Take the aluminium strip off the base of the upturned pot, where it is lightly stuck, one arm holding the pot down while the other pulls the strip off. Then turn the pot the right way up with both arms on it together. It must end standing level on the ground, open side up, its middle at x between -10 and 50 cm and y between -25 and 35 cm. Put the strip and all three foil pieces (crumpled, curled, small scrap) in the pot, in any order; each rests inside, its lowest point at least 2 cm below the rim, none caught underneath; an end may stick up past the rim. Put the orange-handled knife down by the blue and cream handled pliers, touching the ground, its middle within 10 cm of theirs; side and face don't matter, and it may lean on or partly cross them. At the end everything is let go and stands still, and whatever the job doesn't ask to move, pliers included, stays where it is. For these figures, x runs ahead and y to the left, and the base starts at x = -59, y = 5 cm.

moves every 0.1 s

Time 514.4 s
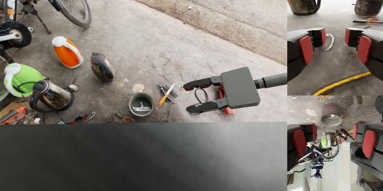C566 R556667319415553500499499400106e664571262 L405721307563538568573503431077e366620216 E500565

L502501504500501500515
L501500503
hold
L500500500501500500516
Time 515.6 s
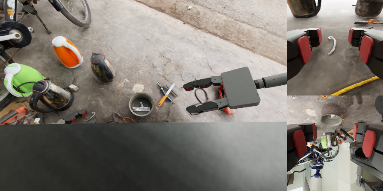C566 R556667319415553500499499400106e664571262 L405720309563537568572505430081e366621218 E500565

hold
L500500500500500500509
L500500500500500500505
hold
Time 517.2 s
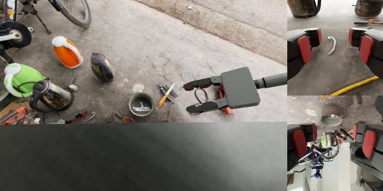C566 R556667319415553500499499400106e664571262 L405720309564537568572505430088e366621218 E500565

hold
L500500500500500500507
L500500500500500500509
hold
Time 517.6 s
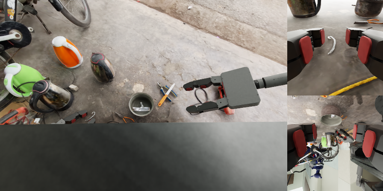C566 R556667319415553500499499400106e664571262 L405721309564537568572504430078e366621218 E500565

L500500501500500500513
hold
hold
L500500500500500500513
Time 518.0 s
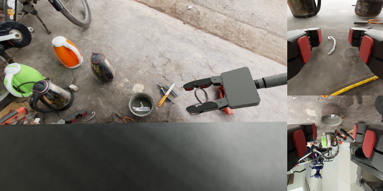C566 R556667319415553500499499400106e664571262 L405720309564537568572504430086e366621218 E500565

hold
hold
L500501500500500500515
hold
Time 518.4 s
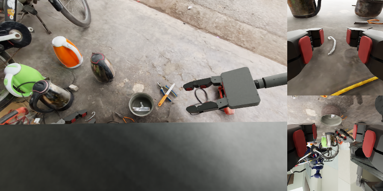C566 R556667319415553500499499400106e664571262 L405720309564537568572504430079e366621218 E500565

L500500500500500500509
L500500500500500500506
hold
L500500500500500500513
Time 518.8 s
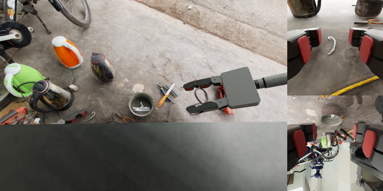C566 R556667319415553500499499400106e664571262 L405720309564537568572504430086e366621218 E500565

hold
hold
L500500500500500500516
hold
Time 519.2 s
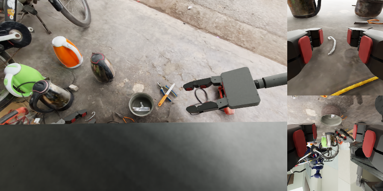C566 R556667319415553500499499400106e664571262 L405720309564537568572505430078e366621218 E500565

L500501500500500500506
L500502500500500500489
L500503501500500500476
L501504500500500500519
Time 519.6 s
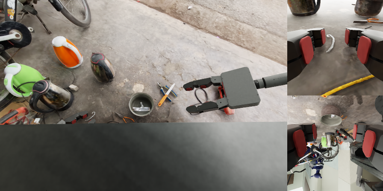C566 R556667319415553500499499400106e664571262 L405722308563538568572503431064e366621219 E500565

L500502501
L500502501500500500491
L500503501
L500503500
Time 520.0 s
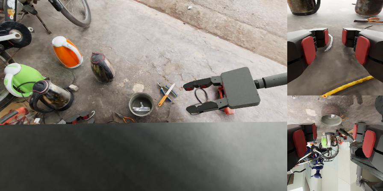C566 R556667319415553500499499400106e664571262 L405723308563538568572503431043e365621221 E500565

L500503500500500500494
L500503500500500500508
L500502501500500500495
L500502500500500500506
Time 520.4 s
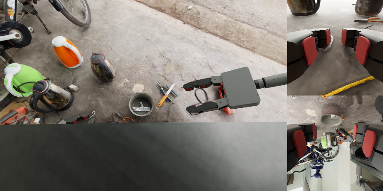C566 R556667319415553500499499400106e664571262 L406723309563537568572504431039e364621224 E500565

L499503499
L499502499500500500505
L499502500
hold
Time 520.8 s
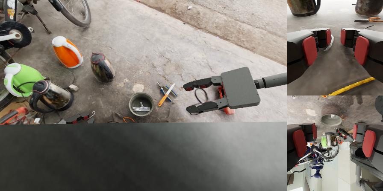C566 R556667319415553500499499400106e664571262 L406723309563537568572505431040e363620228 E500565

L499501500500500500505e503501498
Le504501495
L500501500500500500505e505502494
Le506502493
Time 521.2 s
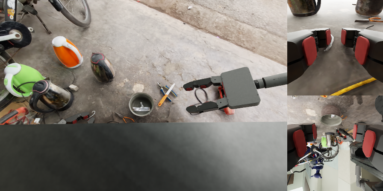C566 R556667319415553500499499400106e664571262 L405723309563537568572505431037e362620229 E500565

Le506502492
L499502499500500500507e507502492
L500501499500500500513e508503492
Le508503490
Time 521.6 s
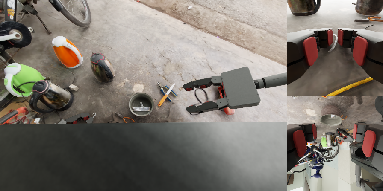C566 R556667319415553500499499400106e664571262 L406723309564537568572505430035e361620229 E500565

L500501500500500500515e509503490
L500500500
L500500500500500500506 B500500500
L501501499500500500511
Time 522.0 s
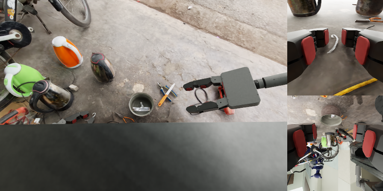C566 R556667319415553500499499400106e664571262 L405723310563537568572505430036e361620229 E500565

L501501499
L500500500500500500515
hold
hold
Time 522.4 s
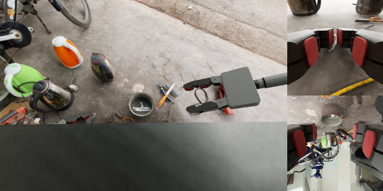C566 R556667319415553500499499400106e664571262 L405723309563537568572504431033e361620229 E500565

L500500500500500500518
hold
L500500500500500500511
L500501500500500500513e499500505
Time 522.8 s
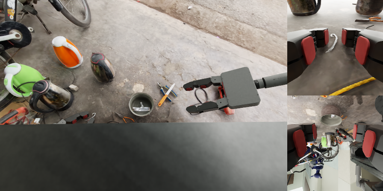C566 R556667319415553500499499400106e664571262 L405724309563537568572505431037e361620228 E500565

Le499500505
L501500500500500500517
hold
L499501500500500500506
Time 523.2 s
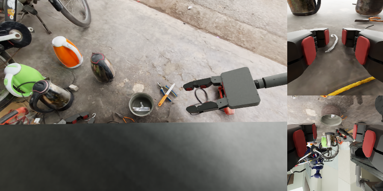C566 R556667319415553500499499400106e664571262 L405723309563537568572504431046e362620229 E500565

Le498499504
hold
L499500500500500500518
hold
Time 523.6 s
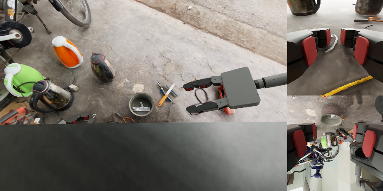C566 R556667319415553500499499400106e664571262 L406724308563537568572504431042e362620229 E500565

L500501500500500500508
hold
hold
hold
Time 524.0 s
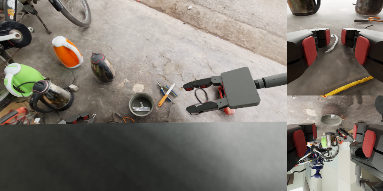C566 R556667319415553500499499400106e664571262 L405724308563537568572504431037e362620229 E500565

hold
L500501500500500500508
L500501500
L500500500500500500505
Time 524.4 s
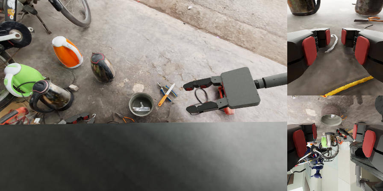C566 R556667319415553500499499400106e664571262 L406724308563537568572504431043e361620230 E500565

hold
hold
L500500500500500500510
hold
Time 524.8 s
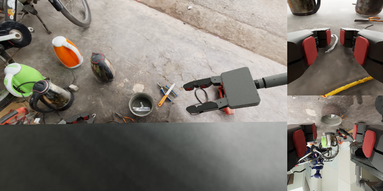C566 R556667319415553500499499400106e664571262 L406724308563537568572504431041e361620230 E500565

L500501500500500500507
hold
hold
L500500500500500500505
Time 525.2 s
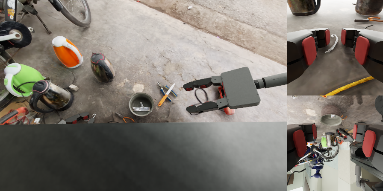C566 R556667319415553500499499400106e664571262 L405724309563537568572504431041e361620230 E500565

hold
L500500499500500500505
L500500500500500500507
hold
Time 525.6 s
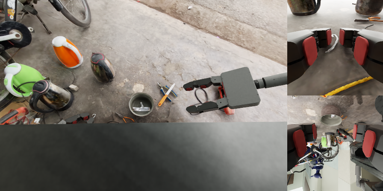C566 R556667319415553500499499400106e664571262 L405724308563537568572504431039e361620230 E500565

L501500500500500500508
hold
hold
L500500500500500500519
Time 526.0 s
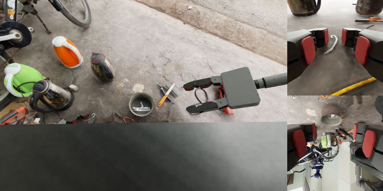C566 R556667319415553500499499400106e664571262 L405723309563537568572505430044e361620229 E500565

hold
L500500500500500500508
L500500500500500500510
hold
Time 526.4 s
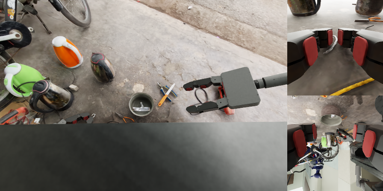C566 R556667319415553500499499400106e664571262 L406723309564537568572505430036e362620229 E500565

L500501499500500500517
hold
hold
L500500500500500500520
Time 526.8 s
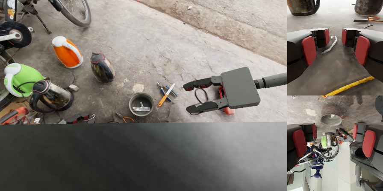C566 R556667319415553500499499400106e664571262 L406724308564537568571504430040e362620229 E500565

hold
L500500500500500500510
hold
hold
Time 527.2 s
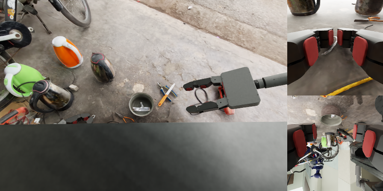C566 R556667319415553500499499400106e664571262 L406723309564537568572505430034e362620229 E500565

L500501500500500500517
hold
L500500500500500500508
L500500500500500500505
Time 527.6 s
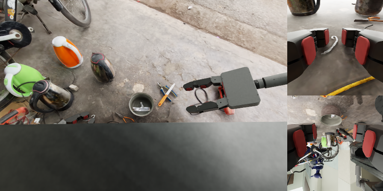C566 R556667319415553500499499400106e664571262 L406724309564537568571505430037e362620229 E500565

hold
L500500500500500500515
hold
hold
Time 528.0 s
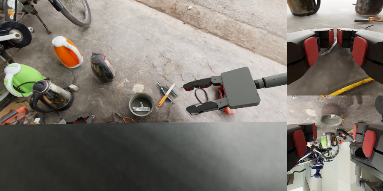C566 R556667319415553500499499400106e664571262 L406723309564537568572505430034e362620229 E500565

L500500500500500500519
hold
L500501500500500500505
L500501500500500500515
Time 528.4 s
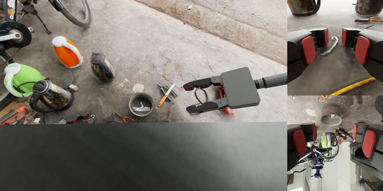C566 R556667319415553500499499400106e664571262 L406723309564537568572504430040e362620229 E500565

hold
L500501500500500500470
L500503499500500500460
L500504500
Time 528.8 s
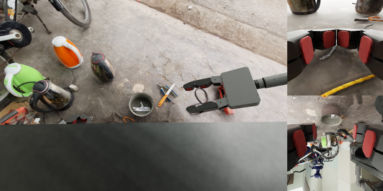C566 R556667319415553500499499400106e664571262 L406724308563537568572504431002e361620230 E500565

L500503501
L499503501
L499503500
L500502500
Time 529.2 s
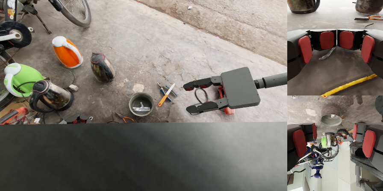C566 R556667319415553500499499400106e664571262 L406725308563538568572504431001e361620231 E500565

L500502500
hold
hold
hold
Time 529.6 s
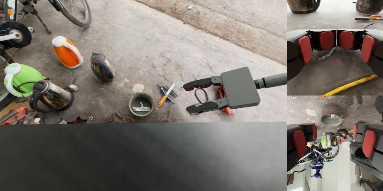C566 R556667319415553500499499400106e664571262 L406725308563538568572504431001e361620230 E500565

hold
L500499500500500500500
L500497500
L500496500
L501495500e512503459
L500494500e514502453
L501495496
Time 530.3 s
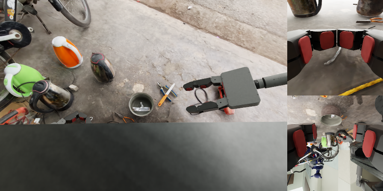C566 R556667319415553500499499400106e664571262 L405722310563538568572505431001e364620220 E500565

L501496496
L500493499
L500493500
L500494499
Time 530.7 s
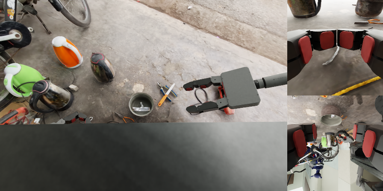C566 R556667319415553500499499400106e664571262 L405720309563538568572505431001e365620215 E500565

L500496499
hold
hold
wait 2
L501500500500500500505
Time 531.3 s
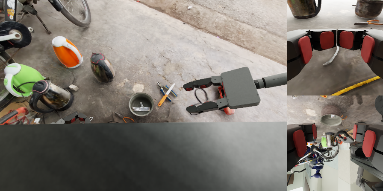C566 R556667319415553500499499400106e664571262 L405719309563538568572505431001e365619213 E500565

L501500500500500500505
L500500500500500500505
L500500500500500500505
L500500500500500500505
L500501500500500500505
L500501500500500500505
L500500501500500500505
L500500500500500500505
L500500500500500500505
L501502501500500500505
L502504502499500501505
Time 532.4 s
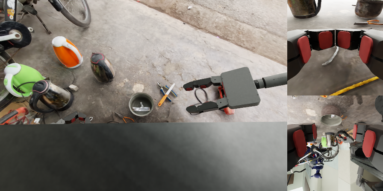C566 R556667319415553500499499400106e664571262 L406720309563539568572505431001e366619213 E500565

L502505501499500501505
L502504501499500500505
L502504501499500500505
L502503502500500501505
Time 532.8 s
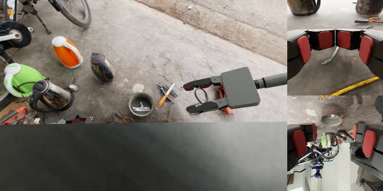C566 R556667319415553500499499400106e664571262 L406722309562540567572504431001e366620213 E500565

L501503501500501501505
L501503501499501500505
L501503501500500500505
L501503500500500500505
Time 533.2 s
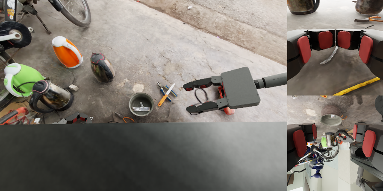C566 R556667319415553500499499400106e664571262 L407723309563541567572504430001e366620214 E500565

L500503500500500500505
L500503501500500500505
L500502501500500500505
L500502500500500500505
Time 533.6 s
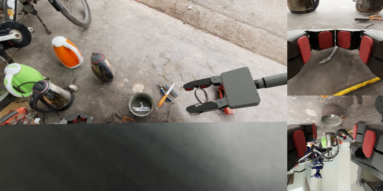C566 R556667319415553500499499400106e664571262 L407724309562541567572504430001e366620215 E500565

L500503500500500500505
L500503500500500500505
L500501501500500500505
L500500501500500500505
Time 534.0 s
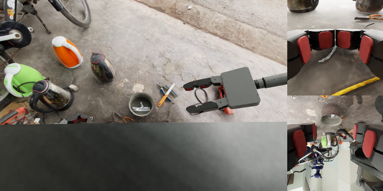C566 R556667319415553500499499400106e664571262 L407725309563541567572504430001e366621217 E500565

L500500500500500500505
L500501500500500500505
L502501503500500500505
L504500507500500500505
L505500506500500500505
L505500505500500500505
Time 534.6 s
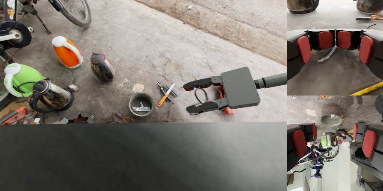C566 R556667319415553500499499400106e664571262 L408725312562541567572504430001e366621217 E500565

L504501505500500500505
L504501505500500500505
L504500504500500500505
L503501503500500500505
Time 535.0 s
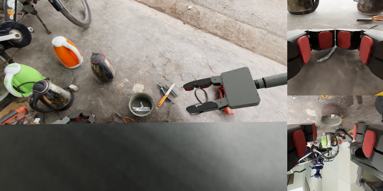C566 R556667319415553500499499400106e664571262 L409725313562541567572505430001e367621217 E500565

L502501503500500500505
L502501502500500500505
L502500503500500500505
L503500503500500500505
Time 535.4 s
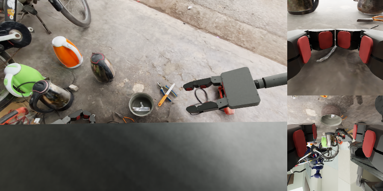C566 R556667319415553500499499400106e664571262 L410725314562541567572505430001e368621217 E500565

L503500503500500500505
L502501502500500500505
L502501502500500500505
L503500503500500500505
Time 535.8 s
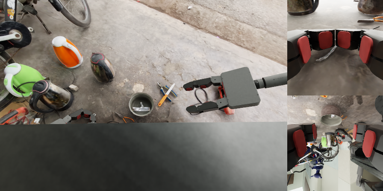C566 R556667319415553500499499400106e664571262 L411725316562541567572505430001e368622217 E500565

L503500503500500500505
L502501502500500500505
L502501502500500500505
L502500503500500500505
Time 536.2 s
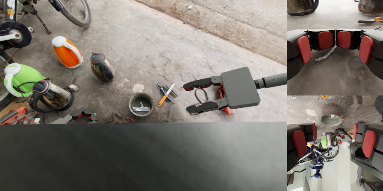C566 R556667319415553500499499400106e664571262 L412725317562541567572505430001e369622218 E500565

L502500502499500500505
L501500501500500500505
L500501500500500500505
L500501499500500500505
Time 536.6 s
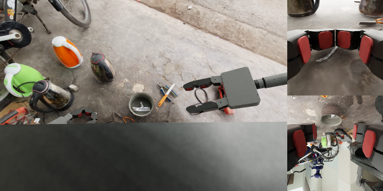C566 R556667319415553500499499400106e664571262 L413724319562540567572505430001e369622218 E500565

L500500500500500500505
L500500500500500500505
L500501499500500500505
L500501500500500500505
L503500505500499500505
L507500510500498500505
L508500512500498500505
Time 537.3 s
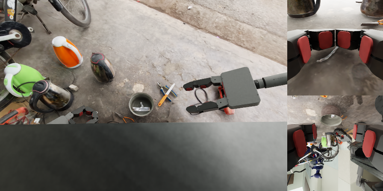C566 R556667319415553500499499400106e664571262 L414724321561540568573505432001e371622217 E500565

L507501512500498500505
L507501512500497500505
L508501512500497500505
L505501507500498500505
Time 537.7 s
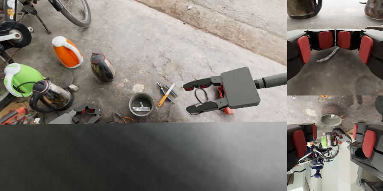C566 R556667319415553500499499400106e664571262 L417724326559540570575505434001e375623216 E500565

L504501507500498500505
L505500510500496500505
L506500513500495500505
L504501507499497500505
